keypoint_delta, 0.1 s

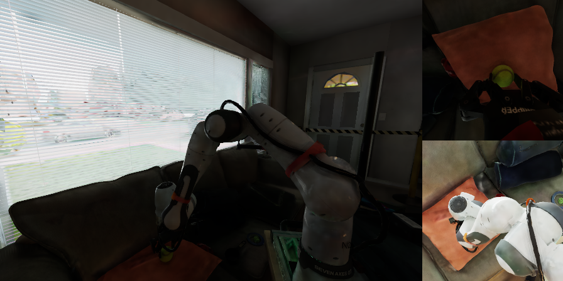R -216 653 703, -4 100 4, -78 -1 -63, 63. Camera 833, 0 17 99, 100 1 0

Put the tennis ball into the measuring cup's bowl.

R502495500467500476530500527
